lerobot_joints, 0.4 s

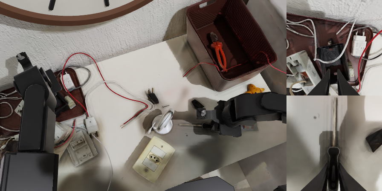R joints -33 37 79 -87 -37 18 50, 424 -132 17, 5 25 -97, 97 -25 -1, 18. L joints 25 -26 -19 70 30 27 -73, 607 364 91, 26 11 -96, 35 -94 -1, 13. Torso joints 20. Base. Camera 237 135 834, 38 -7 -92, -19 -98 0
{"right_j1.pos": -33.2, "right_j2.pos": 37.4, "right_j3.pos": 78.5, "right_j4.pos": -87.5, "right_j5.pos": -36.6, "right_j6.pos": 18.3, "right_j7.pos": 49.6, "right_grip.pos": 18, "left_j1.pos": 25.2, "left_j2.pos": -25.6, "left_j3.pos": -18.5, "left_j4.pos": 69.8, "left_j5.pos": 30.2, "left_j6.pos": 27.4, "left_j7.pos": -72.9, "left_grip.pos": 13, "t1.pos": 20.0, "forward.pos": 0.0, "left.pos": 0.0, "turn_left.pos": 0.0}

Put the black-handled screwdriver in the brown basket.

{"right_j1.pos": -33.8, "right_j2.pos": 38.8, "right_j3.pos": 78.1, "right_j4.pos": -91.3, "right_j5.pos": -38.2, "right_j6.pos": 18.1, "right_j7.pos": 51.8, "right_grip.pos": 0, "left_j1.pos": 25.2, "left_j2.pos": -26.3, "left_j3.pos": -20.1, "left_j4.pos": 70.0, "left_j5.pos": 32.6, "left_j6.pos": 28.7, "left_j7.pos": -72.1, "left_grip.pos": 13, "t1.pos": 20.0, "forward.pos": 0.0, "left.pos": 0.0, "turn_left.pos": 0.0}
